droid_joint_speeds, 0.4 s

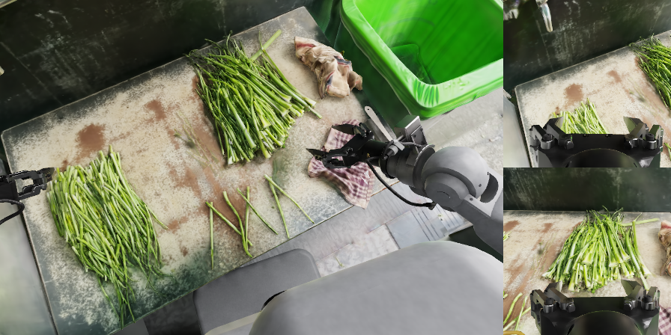R joints -133 22 96 141 91 -39 6, 385 -231 182, 67 40 -62, 42 -90 -13, 88. L joints 47 67 -12 -117 -133 32 24, 426 321 355, 55 -16 -82, -28 -96 0, 88. Camera 122 24 914, 32 -11 -94, -32 -95 0

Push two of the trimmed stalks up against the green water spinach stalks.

[-0.22, -1.32, -0.20, 0.09, 1.29, 0.60, 1.64, 0.25, 0.00, 0.00, 0.00, 0.00, 0.00, 0.00, 0.00, 0.00]
